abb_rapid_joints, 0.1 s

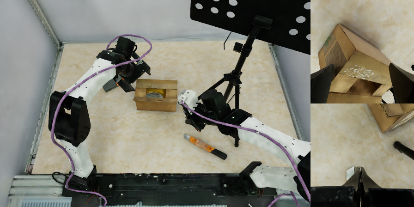R joints 38 68 39 -15 -14 -15, 230 -82 106, 39 64 -66, 86 -52 0, 0. L joints -22 107 92 -46 1 -63, 409 110 136, 42 -19 -89, 56 -71 42, 87. Camera -158 16 950, 48 3 -87, 0 -100 -3
T_ROB_R: MoveAbsJ [38.4,67.6,39.4,-14.7,-14.1,-14.9], vmax, fine, tool0;
T_ROB_R: g_MoveTo 0.0;
T_ROB_L: MoveAbsJ [-21.7,107.2,92.1,-46.2,1.3,-62.6], vmax, fine, tool0;
T_ROB_L: g_MoveTo 87.1;

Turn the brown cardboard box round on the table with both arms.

T_ROB_R: MoveAbsJ [36.3,73.3,46.2,-12.7,-17.6,-15.8], vmax, fine, tool0;
T_ROB_L: MoveAbsJ [-23.1,105.4,95.5,-48.1,1.4,-70.0], vmax, fine, tool0;
T_ROB_L: g_MoveTo 88.1;
